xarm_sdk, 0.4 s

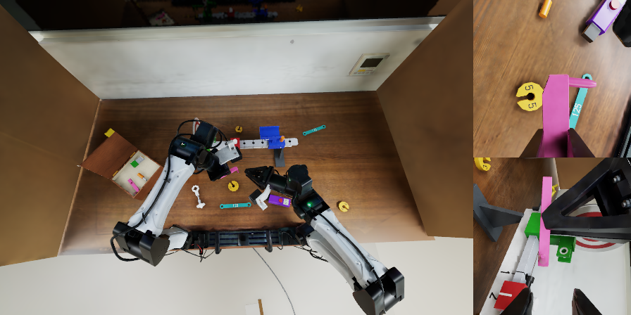R 226 -23 244, 43 87 -25, 17 20 97, 23. L 240 57 229, -4 -49 -87, -89 -38 26, 13. Camera 40 22 909, 35 0 -94, -3 -100 -1
right.set_servo_cartesian([225.8, -22.5, 243.8, 104.6, -3.4, 152.6])
right.set_gripper_position(214)
left.set_servo_cartesian([239.6, 56.6, 229.5, 163.4, -24.8, -59.9])
left.set_gripper_position(124)

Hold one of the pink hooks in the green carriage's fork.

right.set_servo_cartesian([225.8, -22.5, 243.8, 104.7, -3.5, 152.5])
right.set_gripper_position(210)
left.set_servo_cartesian([239.9, 55.0, 232.9, 163.8, -26.0, -60.3])
left.set_gripper_position(0)
